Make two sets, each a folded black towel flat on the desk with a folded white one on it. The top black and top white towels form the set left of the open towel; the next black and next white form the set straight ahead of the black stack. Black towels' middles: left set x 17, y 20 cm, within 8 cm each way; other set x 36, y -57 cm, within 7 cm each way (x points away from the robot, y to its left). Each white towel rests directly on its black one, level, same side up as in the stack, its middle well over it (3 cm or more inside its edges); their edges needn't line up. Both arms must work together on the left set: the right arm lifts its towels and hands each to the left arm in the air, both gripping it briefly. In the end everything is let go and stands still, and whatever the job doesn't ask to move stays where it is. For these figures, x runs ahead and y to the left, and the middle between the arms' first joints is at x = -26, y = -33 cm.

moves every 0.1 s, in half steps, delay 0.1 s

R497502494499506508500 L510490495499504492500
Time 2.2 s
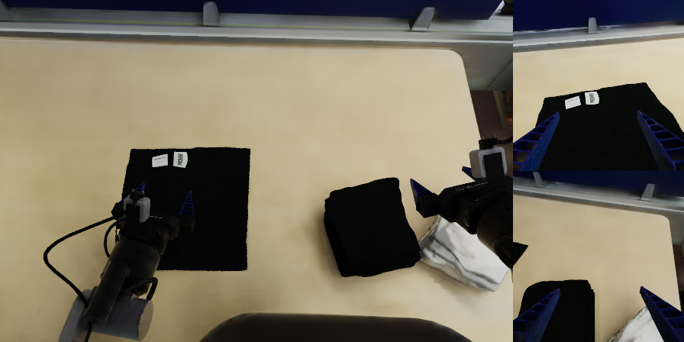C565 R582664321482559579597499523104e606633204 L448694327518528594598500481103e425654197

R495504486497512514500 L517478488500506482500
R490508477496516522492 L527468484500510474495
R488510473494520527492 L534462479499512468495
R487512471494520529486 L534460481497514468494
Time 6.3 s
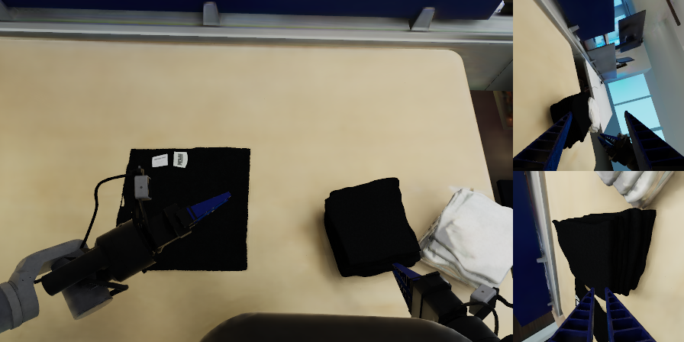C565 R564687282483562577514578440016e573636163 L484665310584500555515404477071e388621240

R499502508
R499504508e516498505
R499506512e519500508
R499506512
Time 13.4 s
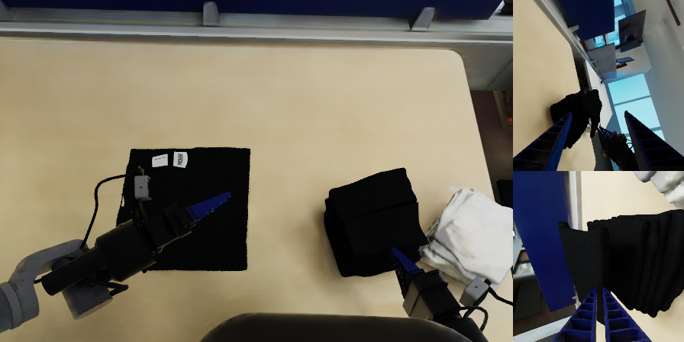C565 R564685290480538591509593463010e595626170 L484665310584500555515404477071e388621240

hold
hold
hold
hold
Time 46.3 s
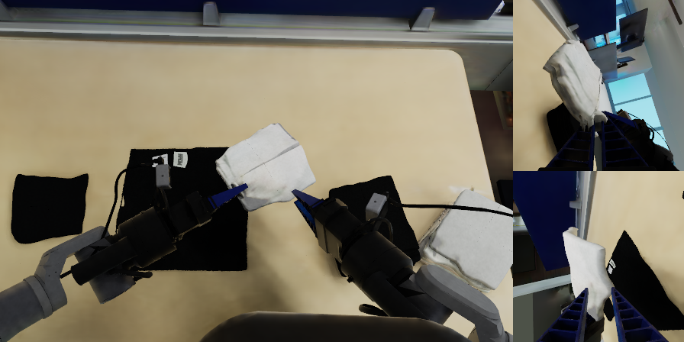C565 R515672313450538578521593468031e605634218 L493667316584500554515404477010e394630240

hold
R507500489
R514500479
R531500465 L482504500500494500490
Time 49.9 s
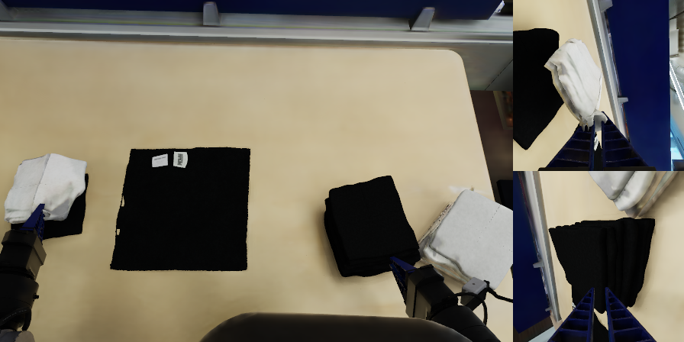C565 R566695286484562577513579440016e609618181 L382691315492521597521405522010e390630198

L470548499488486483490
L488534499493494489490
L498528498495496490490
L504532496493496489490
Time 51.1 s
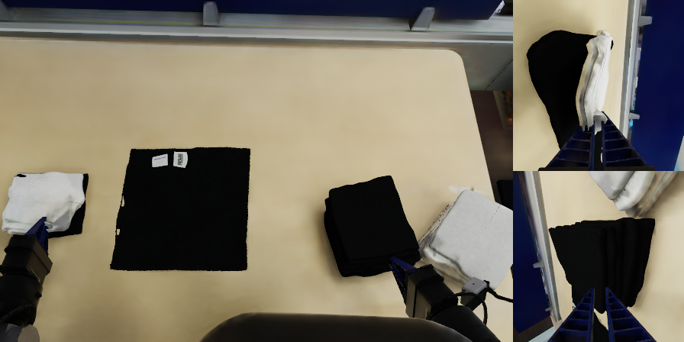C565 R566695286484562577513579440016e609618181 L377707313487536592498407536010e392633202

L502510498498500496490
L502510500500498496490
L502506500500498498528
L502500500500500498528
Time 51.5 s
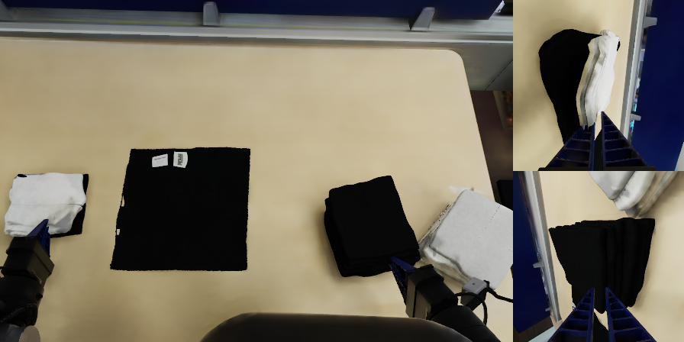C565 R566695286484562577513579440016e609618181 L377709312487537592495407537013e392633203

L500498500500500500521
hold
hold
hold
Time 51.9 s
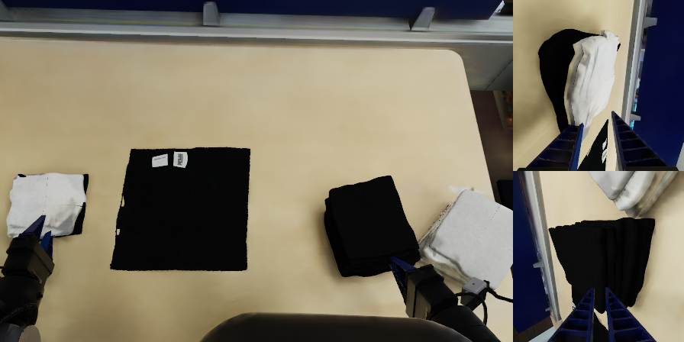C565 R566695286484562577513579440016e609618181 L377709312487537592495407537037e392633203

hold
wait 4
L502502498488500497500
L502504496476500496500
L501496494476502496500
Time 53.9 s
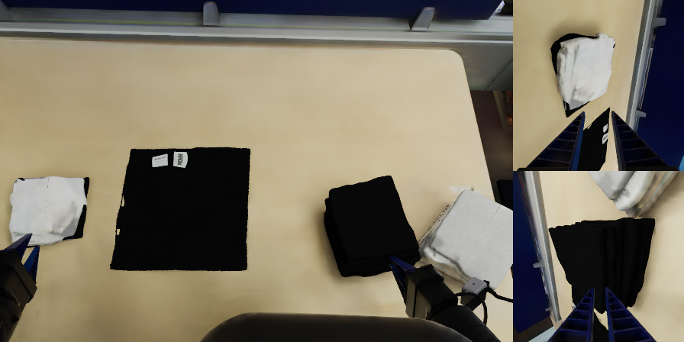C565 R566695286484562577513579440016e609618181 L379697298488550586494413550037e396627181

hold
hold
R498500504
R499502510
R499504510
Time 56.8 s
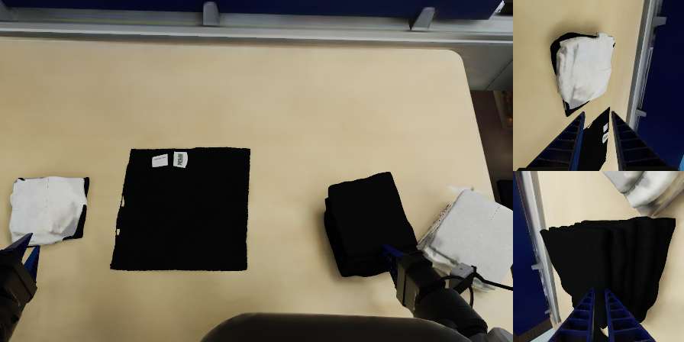C565 R564700294484561577513579440016e608624188 L379697298488550586494413550037e396627181

hold
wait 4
R500502500
R500504500
R500504500502500502485
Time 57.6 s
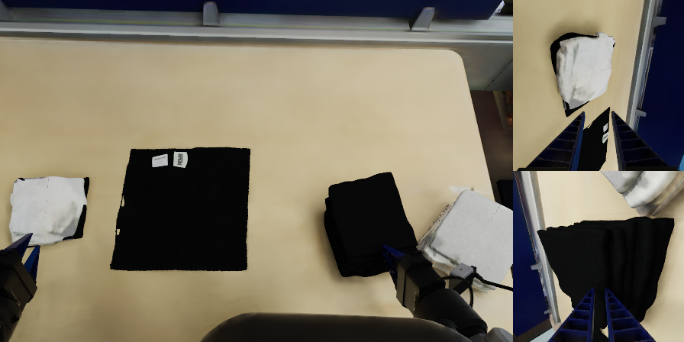C565 R564700293484562577513579440016e608625188 L379697298488550586494413550037e396627181

R500502500502500502485
R502500500500500500489
R502500500500500500489
R502500500500500500489
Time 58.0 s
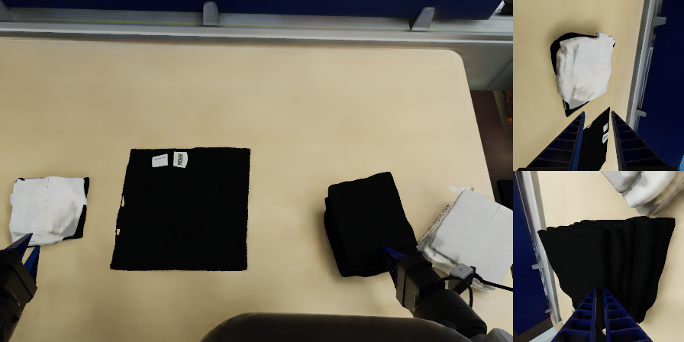C565 R564700294484561578513579440012e608625187 L379697298488550586494413550037e396627181

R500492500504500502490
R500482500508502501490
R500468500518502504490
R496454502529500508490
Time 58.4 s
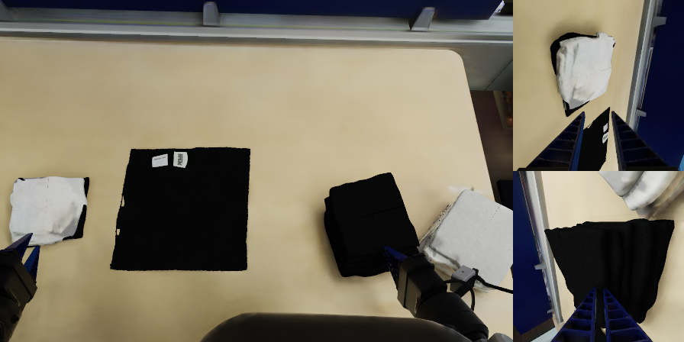C565 R565698293484557581512582444012e605626184 L379697298488550586494413550037e396627181

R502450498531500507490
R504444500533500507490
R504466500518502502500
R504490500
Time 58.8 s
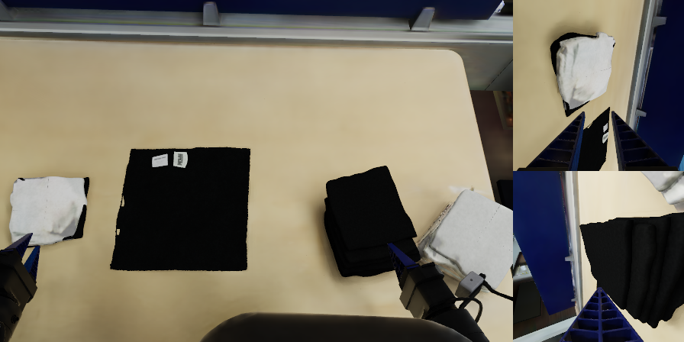C565 R564688293481538591507592463000e595629173 L379697298488550586494413550037e396627181

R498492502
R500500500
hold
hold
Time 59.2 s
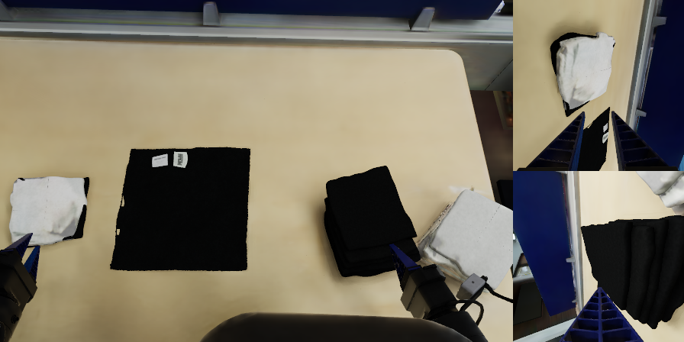C565 R565688293482538591507593463000e594629172 L379697298488550586494413550037e396627181

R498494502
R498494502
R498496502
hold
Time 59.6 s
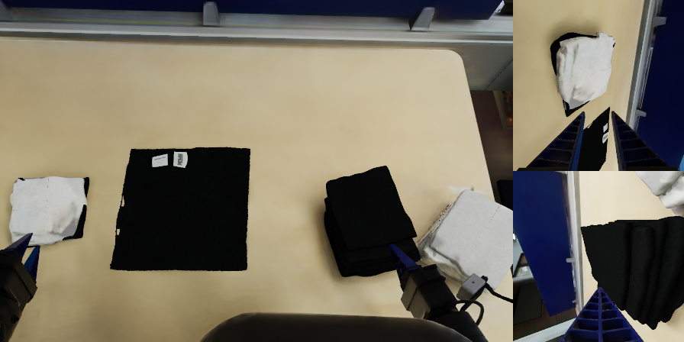C565 R565688293482537591507593463000e595629172 L379697298488550586494413550037e396627181

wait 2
R502500504490500499530
R507502507482498496530
R505500514475496494520
R507504513467496495500
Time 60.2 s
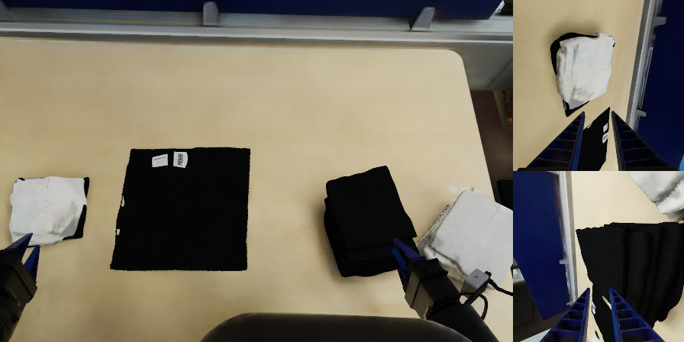C565 R567689294483547587509588454028e602624178 L379697298488550586494413550037e396627181

R505504516467494493500
R507506515469494491500
R509506515471494492500
R509504513475496494500
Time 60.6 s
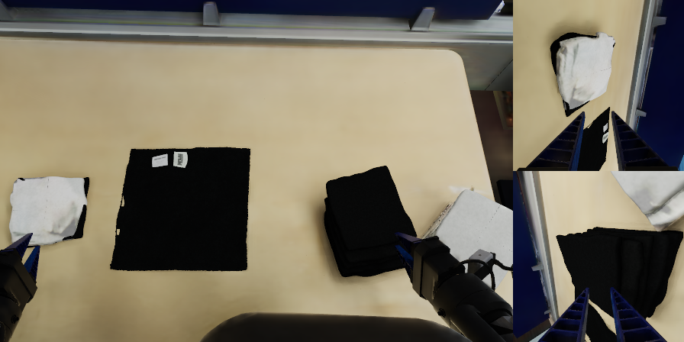C565 R569691296483567572515574434029e618611197 L379697298488550586494413550037e396627181

R511504511479498494500
R507506509483498493500
R509506509484498495500
R509506507486498495500
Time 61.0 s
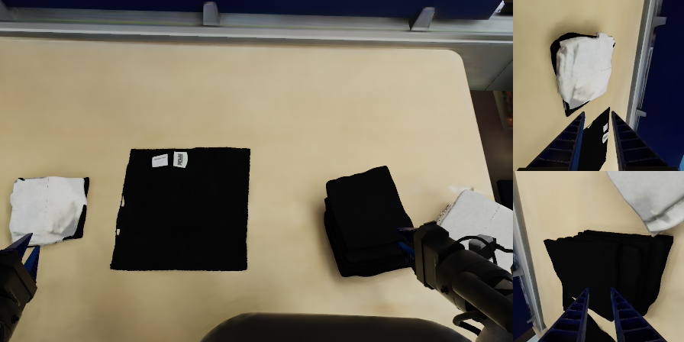C565 R570692298485578561518562424029e621603211 L379697298488550586494413550037e396627181

R511504511488498495500
R507504507488498497500
R509500507494500497500
R504500502
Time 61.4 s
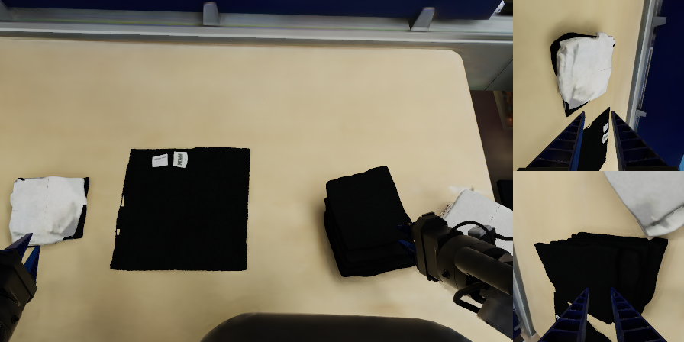C565 R571693300486584553521555419029e622601218 L379697298488550586494413550037e396627181

R504502498
hold
Re499506494
Re499508494
hold
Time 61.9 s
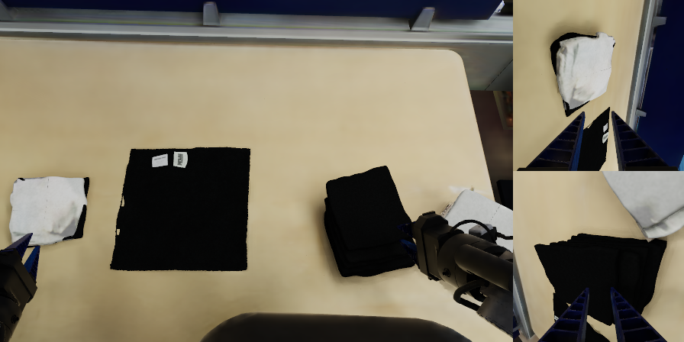C565 R572693300486584553521554419029e622601218 L379697298488550586494413550037e396627181

hold
hold
R500506500
R500510498
R502510498
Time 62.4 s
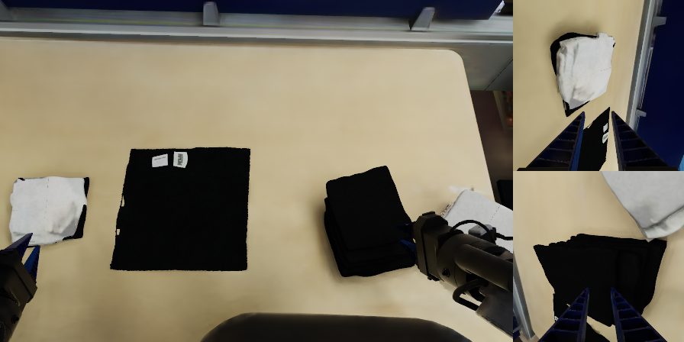C565 R572693300486584553521554419029e621602218 L379697298488550586494413550037e396627181

R502512496
R500512498
R498512496
R500510498
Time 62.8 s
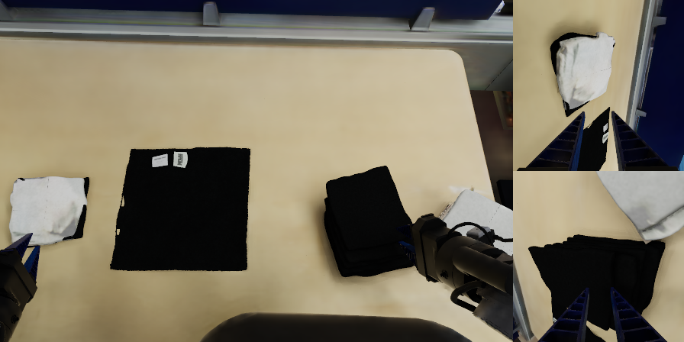C565 R572695299486584553521554419029e621603217 L379697298488550586494413550037e396627181

R500508498
R500508500
R500508498
R500506500
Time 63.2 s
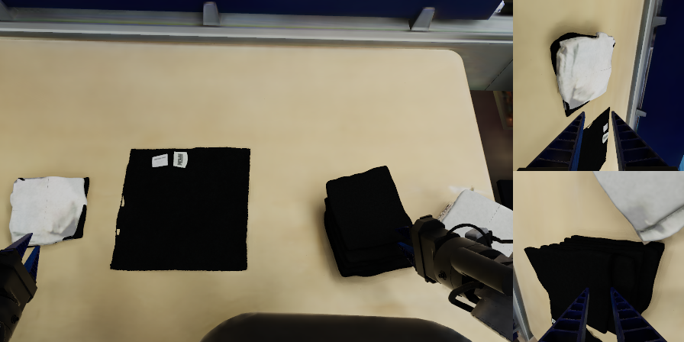C565 R572697299486584553521554419029e621605217 L379697298488550586494413550037e396627181

R498506498
R498508500
R500508498
R500506500
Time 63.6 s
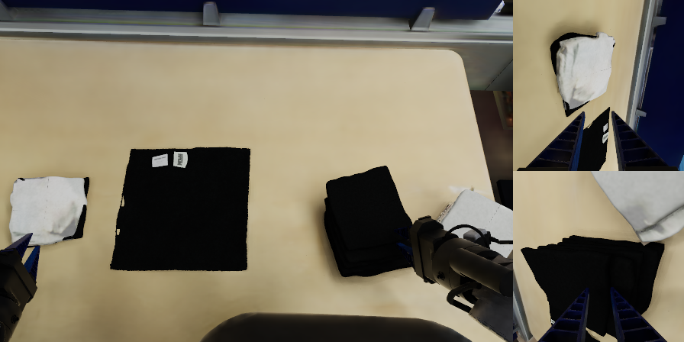C565 R572698299486584553521554419029e621606217 L379697298488550586494413550037e396627181

R498506500
R500506500
R500506500
R500500500
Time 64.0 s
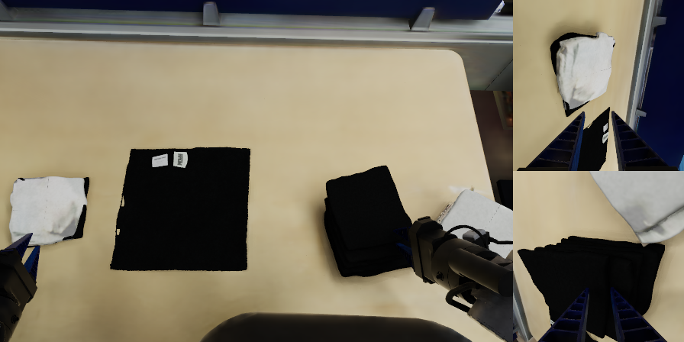C565 R572699299486584553521554419029e620606217 L379697298488550586494413550037e396627181

R500500500
R500498500
hold
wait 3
R500498500
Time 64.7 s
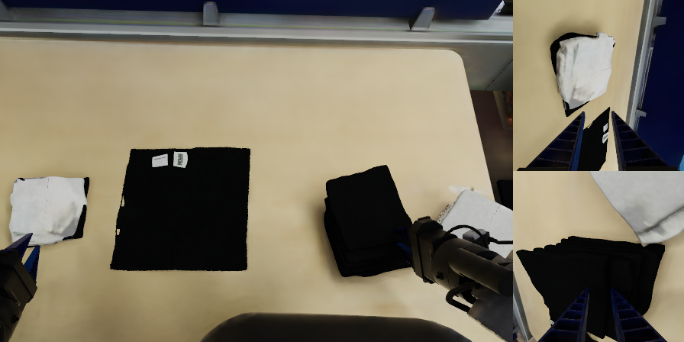C565 R572699299486584553521554419029e620606217 L379697298488550586494413550037e396627181

R500496502
R499496506
R497496510
R495500512
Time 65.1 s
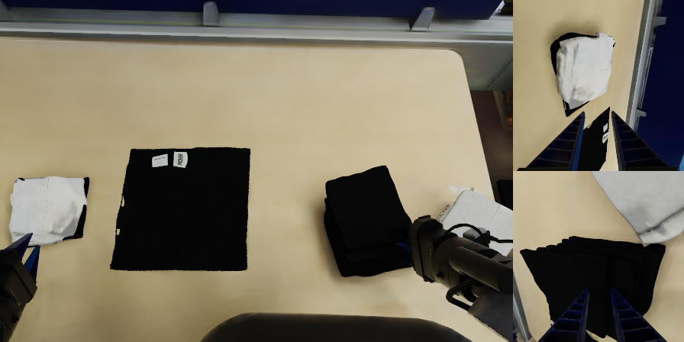C565 R572699300486584552521554419029e620606218 L379697298488550586494413550037e396627181

R497500512
R497502508
R497504506
R498504502502500500495
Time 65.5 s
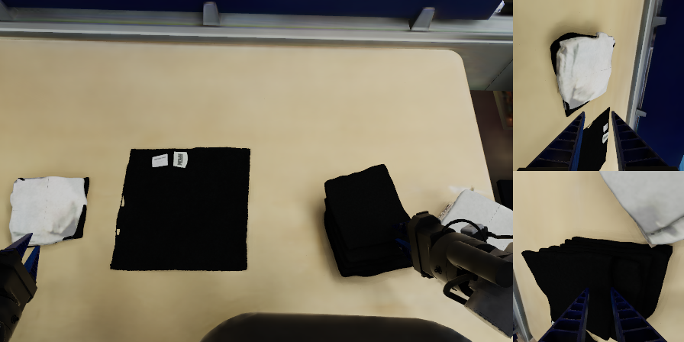C565 R571699302486584552521554419029e620607219 L379697298488550586494413550037e396627181

R502504498502500500495
R501506492500500500491
R501506492498500500493
R501506492498500500491
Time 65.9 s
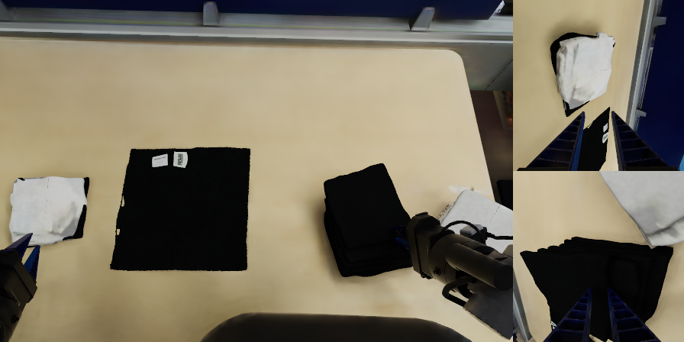C565 R571700302486584553521555419021e620608218 L379697298488550586494413550037e396627181

R501506494500500500494
R501506494500500500492
R501506492498500500493
R501504492498500500484
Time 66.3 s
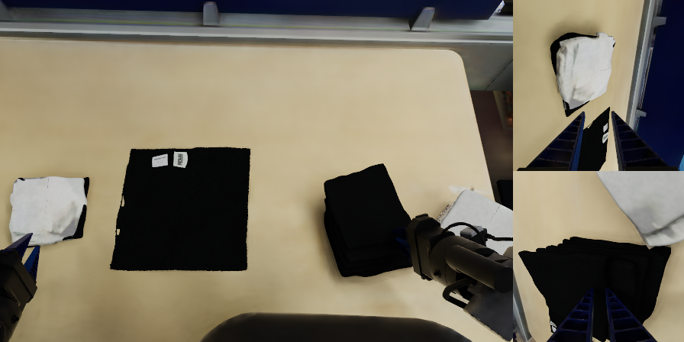C565 R572700301486584553522555419017e620608218 L379697298488550586494413550037e396627181

R501504494500500500484
R499506494500502500485
R499506494
R499504494
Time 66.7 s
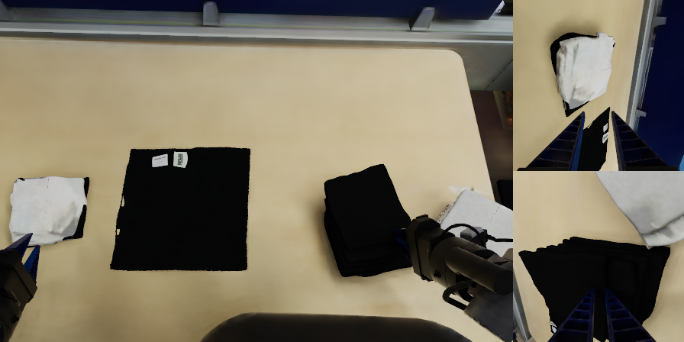C565 R572700301487583554522555420016e620608217 L379697298488550586494413550037e396627181

R500504496
R502504496
R502504496
R502504496
R502504496
R502504496
R502504496
R502504496
R502504496
R502504496
R502496496
R502488496
R500476498
R500468500504500502490
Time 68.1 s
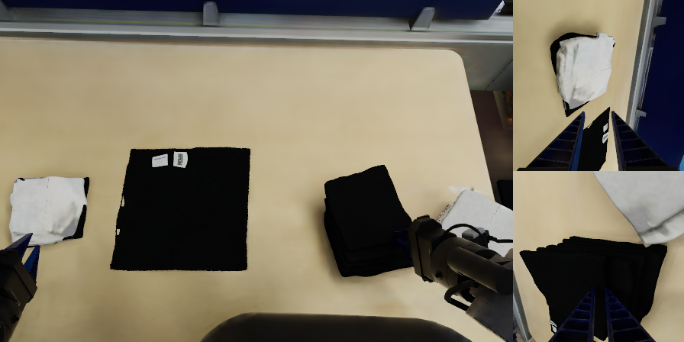C565 R572698300487584553521554419015e620606217 L379697298488550586494413550037e396627181

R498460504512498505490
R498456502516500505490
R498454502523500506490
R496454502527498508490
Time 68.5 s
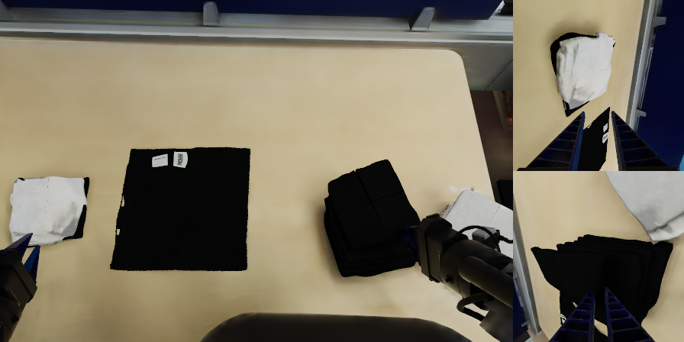C565 R572690301484578561520563425014e622602213 L379697298488550586494413550037e396627181

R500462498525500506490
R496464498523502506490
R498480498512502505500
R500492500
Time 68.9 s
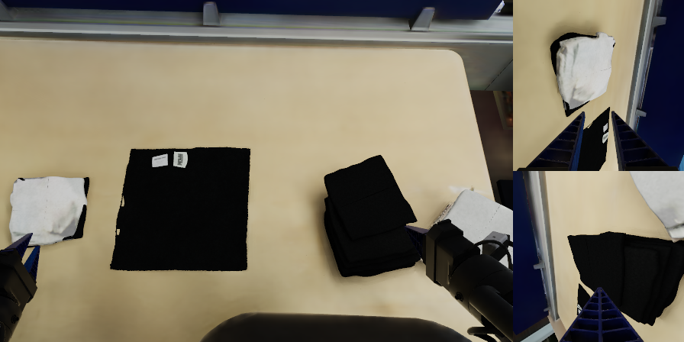C565 R572683300481566572517575436000e621602202 L379697298488550586494413550037e396627181

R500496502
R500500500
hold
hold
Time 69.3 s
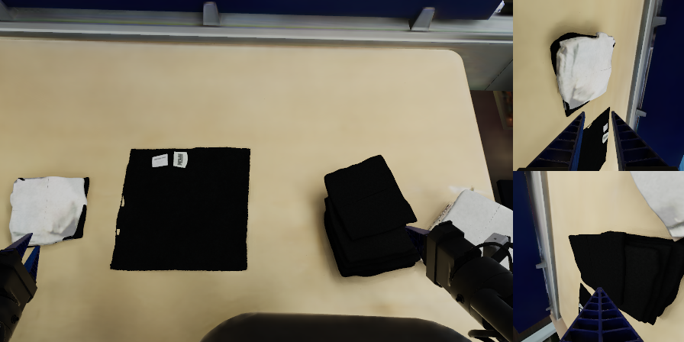C565 R572683300481566573517575436000e621603201 L379697298488550586494413550037e396627181

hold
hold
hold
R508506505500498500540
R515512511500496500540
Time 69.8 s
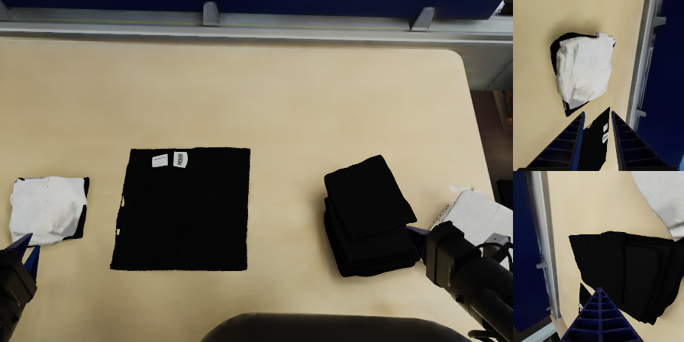C565 R572683300481566573517576437006e621603201 L379697298488550586494413550037e396627181

R523520516502494500538
R528524518502492500519
R530526518500494498506
R523522516502494498500
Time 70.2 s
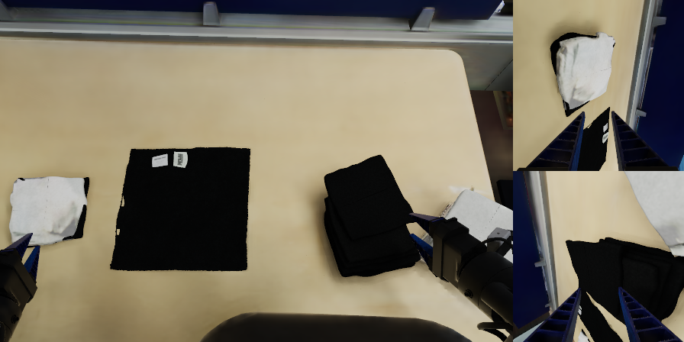C565 R576687303477565573519576438050e621602204 L379697298488550586494413550037e396627181

R517518513
R515516509
R509512507
R506512505
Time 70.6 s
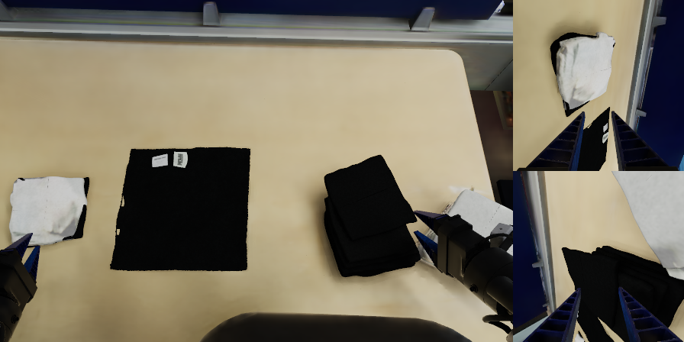C565 R580691306476564573521576439050e621603207 L379697298488550586494413550037e396627181

R506510505500498500500
R504506504
R504506504
R504508504
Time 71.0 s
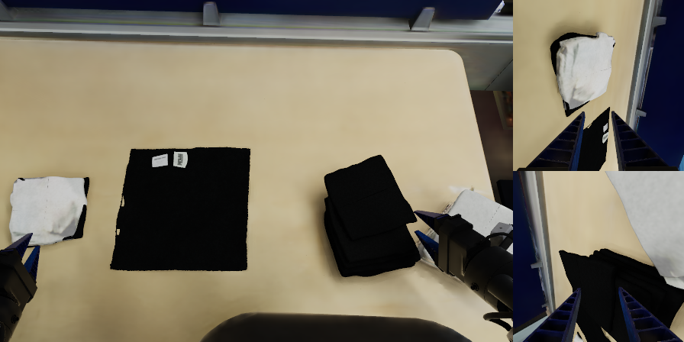C565 R581693306476565572521576439050e621604209 L379697298488550586494413550037e396627181

R505506506
R502502504
hold
hold
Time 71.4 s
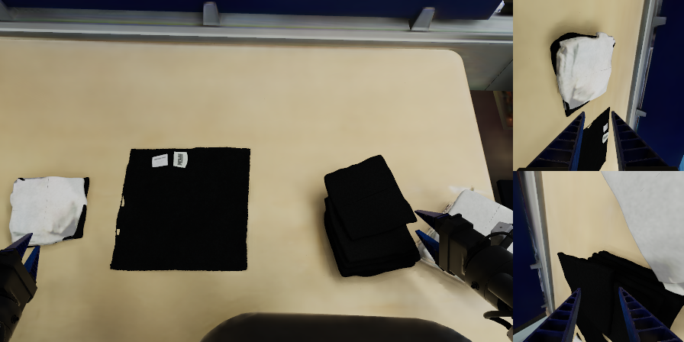C565 R582694307476565572521576439050e621604209 L379697298488550586494413550037e396627181

hold
R496504502
R494508505
R496510504
R498510504
R498510504
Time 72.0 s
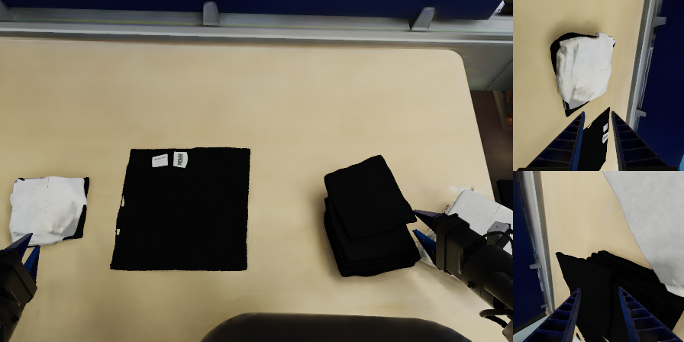C565 R581695308475564572521576439050e621606210 L379697298488550586494413550037e396627181

R499510506
R499508508
R497508508
R497508508
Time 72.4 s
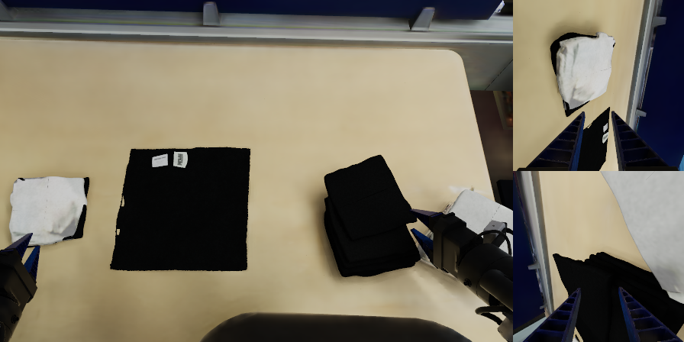C565 R581697309476565572521576439050e620608211 L379697298488550586494413550037e396627181

R498506504
R499504506
R497506508
R497506510
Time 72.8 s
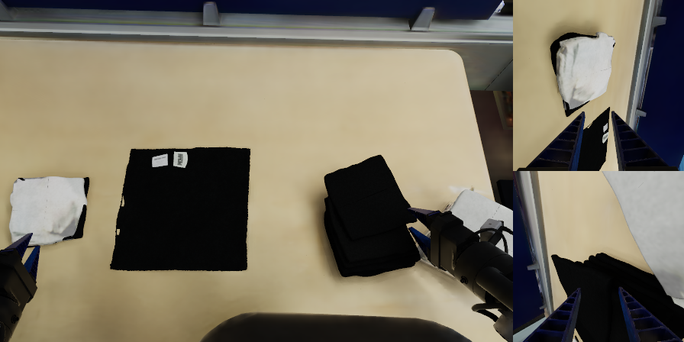C565 R580698310475564572521576439050e620609212 L379697298488550586494413550037e396627181

R499504506
R499504506
R497504508
R497504510
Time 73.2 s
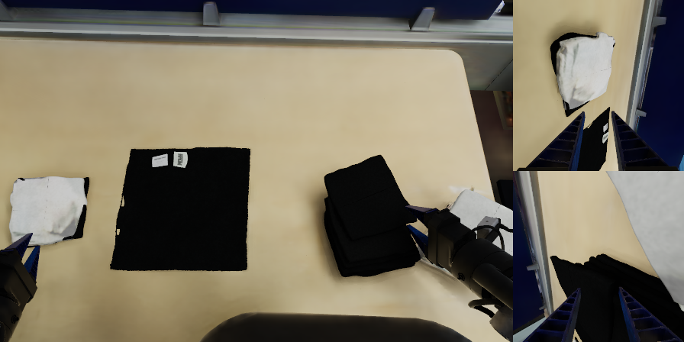C565 R580699312475564572521576439050e619610214 L379697298488550586494413550037e396627181

R499504508
R499504506
R497504508
R495506510
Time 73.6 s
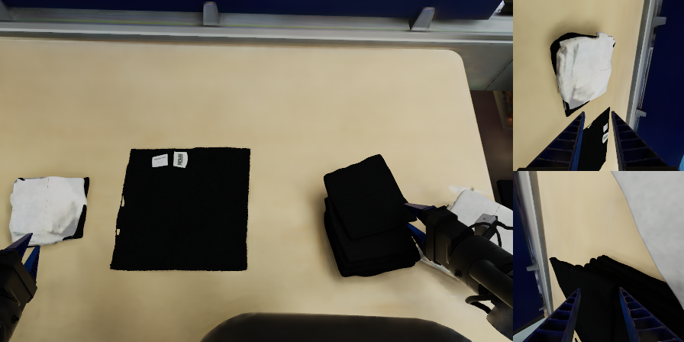C565 R579700313475564572521576439050e619611215 L379697298488550586494413550037e396627181

R497506510
R497506508
R499504506
hold
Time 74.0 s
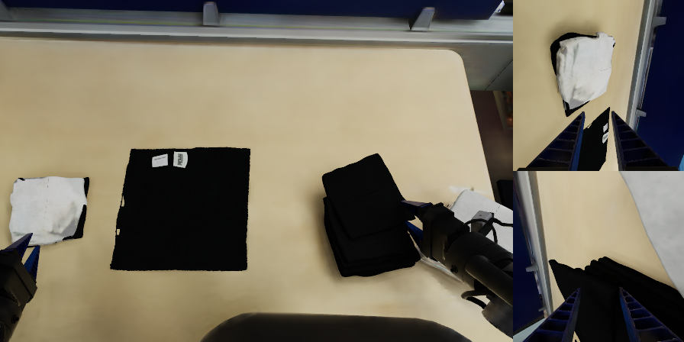C565 R579701315476564572521576439050e618612217 L379697298488550586494413550037e396627181

hold
hold
hold
hold
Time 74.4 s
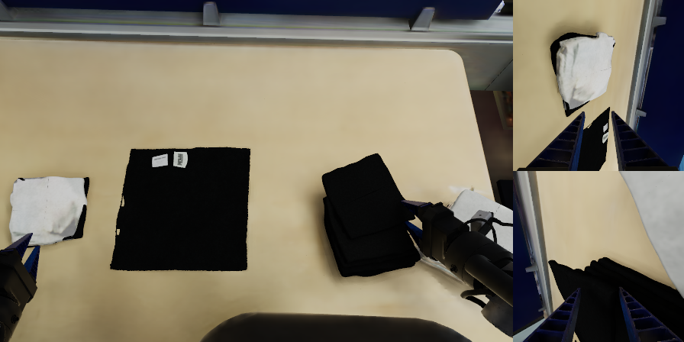C565 R579701315476565572521576439050e618612217 L379697298488550586494413550037e396627181

hold
hold
hold
hold
R498498504
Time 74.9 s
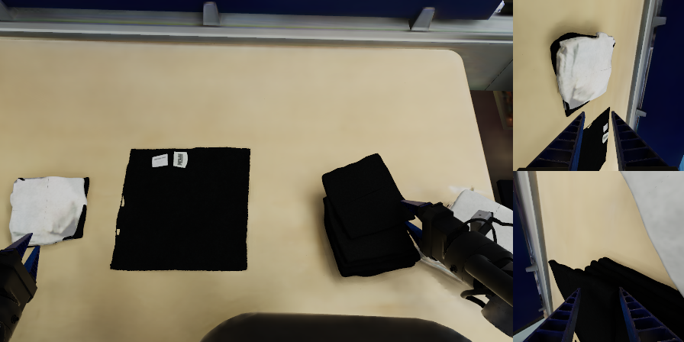C565 R578701315476564572521576439050e618613217 L379697298488550586494413550037e396627181

R495496510
R497494506504500502489
R500492500508500503489
R503492492512500505484
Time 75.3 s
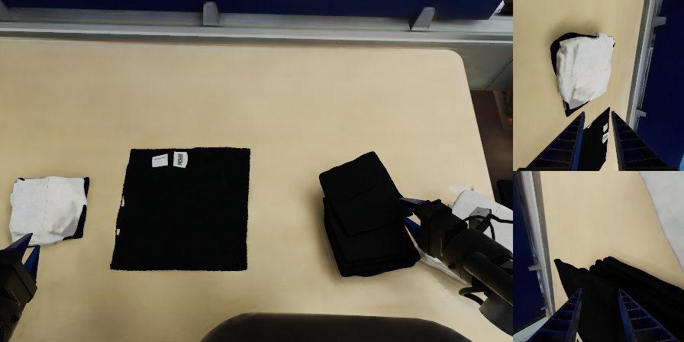C565 R577700317475562574521578441043e618614217 L379697298488550586494413550037e396627181

R501490494517500507489
R503490492517502507486
R503486494519502506490
R504486496519502506475
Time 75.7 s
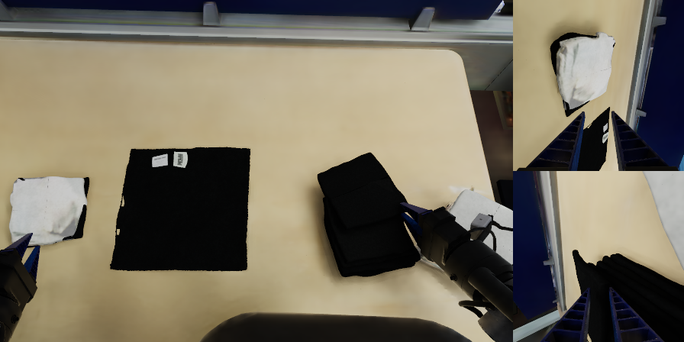C565 R577697316471551581517586452023e615620209 L379697298488550586494413550037e396627181

R504488496519502506479
R506490497514502505490
R506492497508502503490
R504494500504500502490
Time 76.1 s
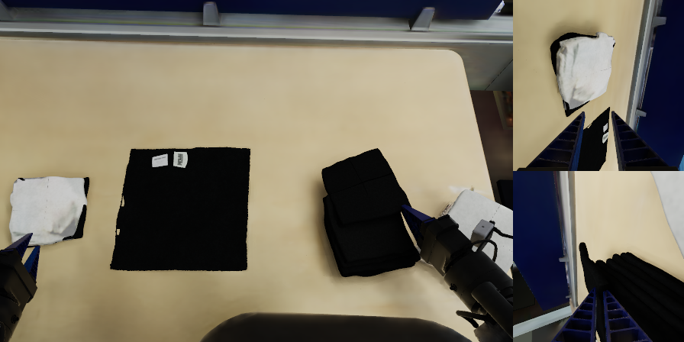C565 R577695315470540586513592462011e611626202 L379697298488550586494413550037e396627181

hold
hold
hold
hold
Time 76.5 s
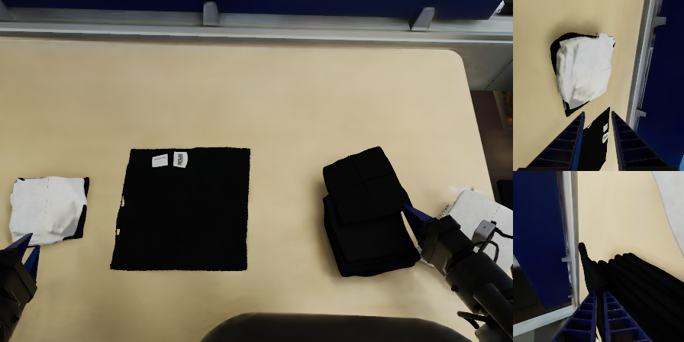C565 R577694315470539587513592463011e611626202 L379697298488550586494413550037e396627181

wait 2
R501500494
R503500488500502500490
R504500478502504500490
R503500470
